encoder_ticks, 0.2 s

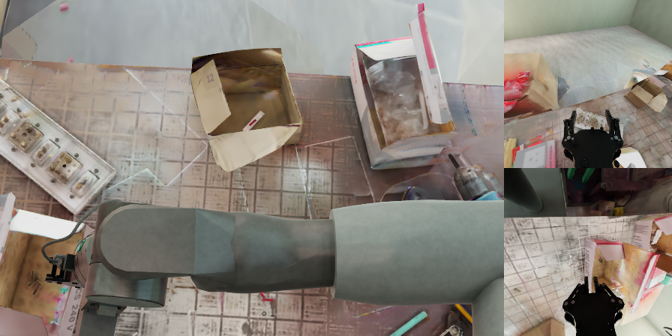R joints 80 2 -92 -96 -11 6 68, 277 188 87, 4 36 -93, 4 93 37, 12. L joints 12 64 -22 -125 -81 54 13, 471 333 212, 80 -23 -56, -26 -96 2, 70. Camera 149 -22 949, 31 3 -95, 9 -100 0
2956,2066,996,957,1919,2111,2819,12,2186,2778,1799,631,1129,2667,2196,70

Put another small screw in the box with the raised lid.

3004,2119,944,920,1951,2073,2790,11,2186,2778,1799,631,1129,2667,2196,70
